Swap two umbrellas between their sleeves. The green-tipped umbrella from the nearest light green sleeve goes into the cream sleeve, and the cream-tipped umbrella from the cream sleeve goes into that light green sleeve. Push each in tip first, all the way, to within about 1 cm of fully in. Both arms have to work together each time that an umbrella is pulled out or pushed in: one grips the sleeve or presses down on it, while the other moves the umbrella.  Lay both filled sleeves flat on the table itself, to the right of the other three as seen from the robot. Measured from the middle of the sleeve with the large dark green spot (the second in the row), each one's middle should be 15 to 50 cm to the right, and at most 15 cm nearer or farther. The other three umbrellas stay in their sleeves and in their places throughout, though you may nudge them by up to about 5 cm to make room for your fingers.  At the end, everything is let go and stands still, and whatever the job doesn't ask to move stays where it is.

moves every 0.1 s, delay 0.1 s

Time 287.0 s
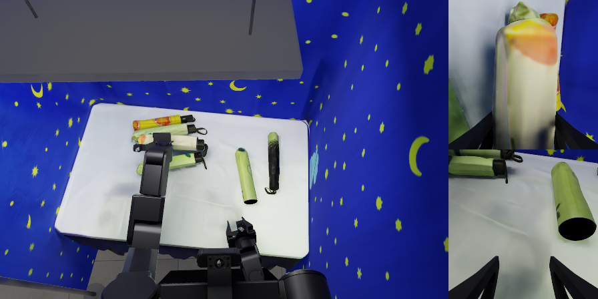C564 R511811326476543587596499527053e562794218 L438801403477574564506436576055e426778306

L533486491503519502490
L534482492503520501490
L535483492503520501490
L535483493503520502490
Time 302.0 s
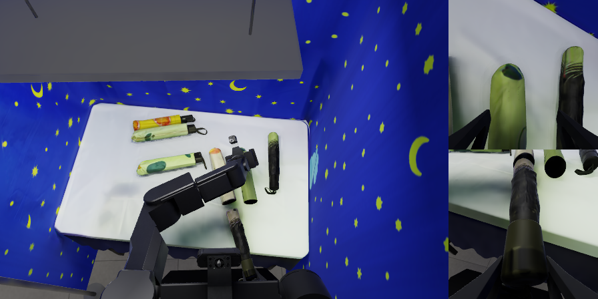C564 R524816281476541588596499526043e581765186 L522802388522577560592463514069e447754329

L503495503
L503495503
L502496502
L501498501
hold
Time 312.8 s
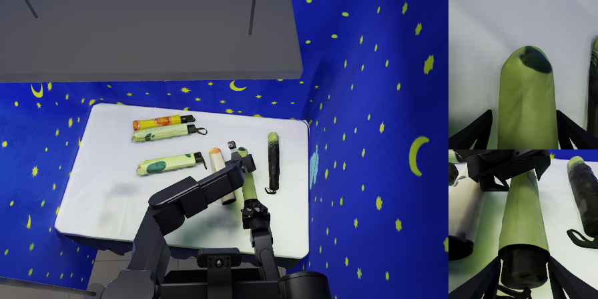C564 R528816346487541590599501514049e561798229 L521818388522581554592465516065e450758327

R503495483 L503457507508499499500
R510490482497501498500 L498451507508498500500
R516486486497502498500 L486450510507496501500
R526484503500505498500 L472462513506495502500
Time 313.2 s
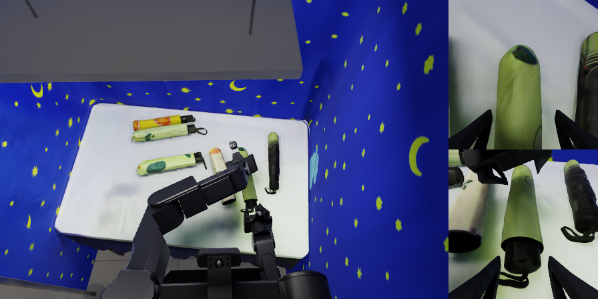C564 R530810340487542590599501514050e562797225 L519807386516580558593468518065e448756327

R534491513500507499500 L465475510504494504500
R530498515499506498500 L466484508502494504500
R526504517499506497500 L473485509502495502500
R523512515498505498500 L477485509503495502500
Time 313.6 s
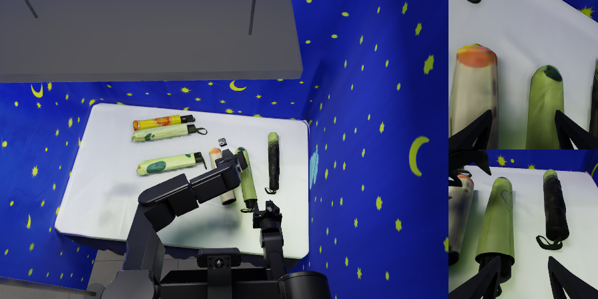C564 R540805345495540592600501505050e564797227 L507805386506581559593475525065e442755328

R521517513497505499500 L478486509503496502500
R518518510497504499500 L481488508502497501500
R515516509497503498500 L484488509502497501500
R511514506497502498500 L489488509503498501500
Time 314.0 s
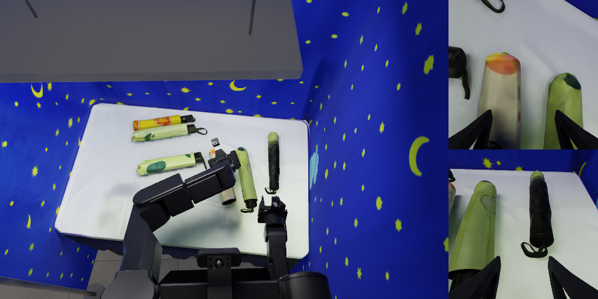C564 R545808348500541591600501500050e564798230 L500804386500581558593478530065e438755328

R511512506498501498500 L492488509503498500500
R511513506498501498500 L491488508502498500500
R512514506497502498500 L489489508502498500500e492490504
R510513506497502499500 L489488509503498500500
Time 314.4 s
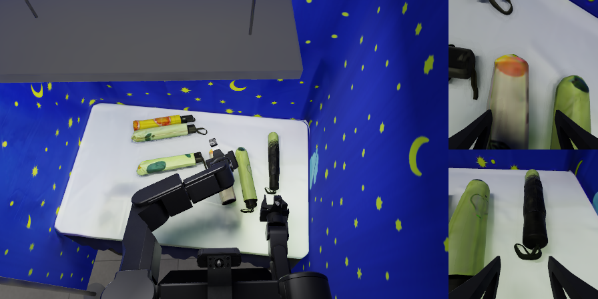C564 R548809350502540591600500498050e564798231 L498805385499582557592479532065e437754328

R510512506497502499500 L488485512504498502500
R509512505497502499500 L491486510504498501500
R507511504 L495487510504499500500
R505510502 L496488509503500500500
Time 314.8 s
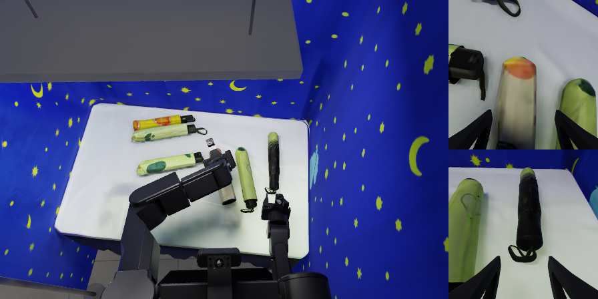C564 R549810351503541591600501496050e565798232 L496804385497582557592480533065e436754328

R504509502 L496489509
R504509502 L495488510503499500500
R504508502 L495488509503499500500
R504508502 L497491507
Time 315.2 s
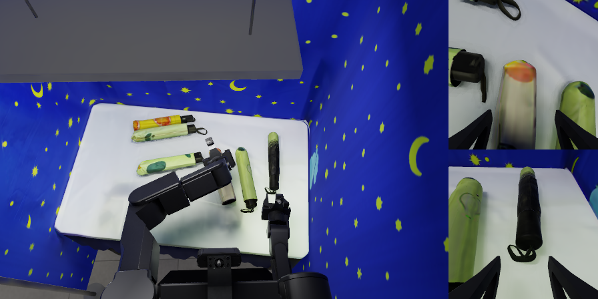C564 R550811351503541591600500496050e565798232 L495803387497581559592480533065e435753329

R503506502 L499495504
R503504501 L499497502
R502502500 L500498501
hold
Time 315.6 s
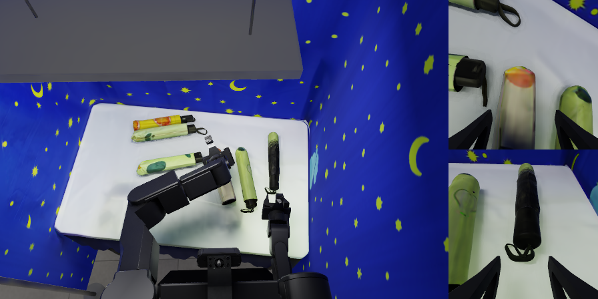C564 R550812352504542591600500496050e565798233 L495802387497580559592480533065e435752329

hold
hold
R501503504500500500505 L500505500499502500516
R502506508500501500505 L499511500498504499516
R503510514 L495520501495505499509
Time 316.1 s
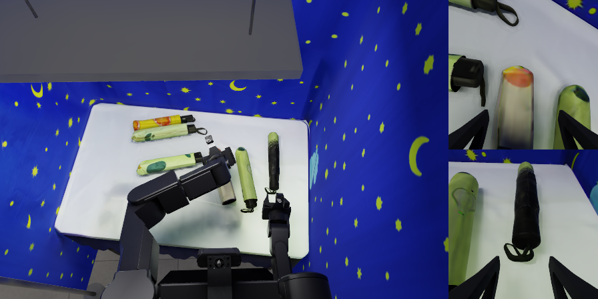C564 R551813353505543590600499495053e565799235 L496802388500580560593478530080e434752329

R502511517500502500500 L492527500494505500500
R500509513 L491522501495503501500
R499507510 L492520501496501502500
R498506509 L496517501
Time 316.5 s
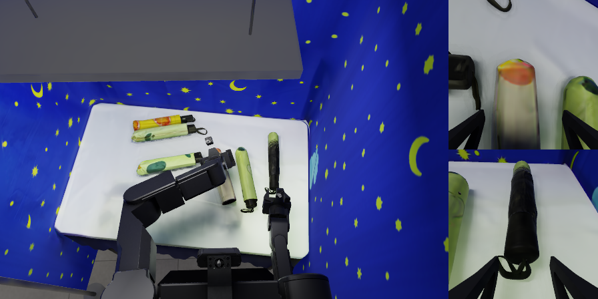C564 R552816358506542590600499494054e565800240 L495809388506583555594478524081e432751329

R498504510 L498516500
R498502509 L501516498
R498503507 L501515498
R498503507 L502515497
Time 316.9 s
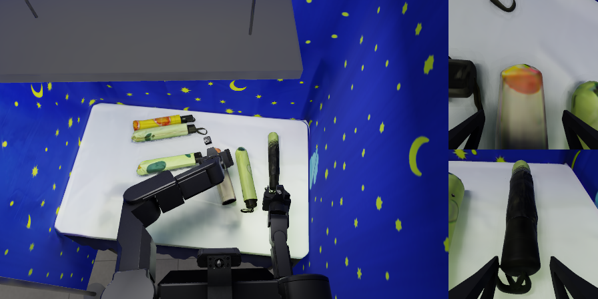C564 R553817362507542590600498493054e565800243 L494811389505583555594478525081e432751329

R498503507 L504516496
R498502506 L506517494
R498502505 L507515494
R498502503 L507511494
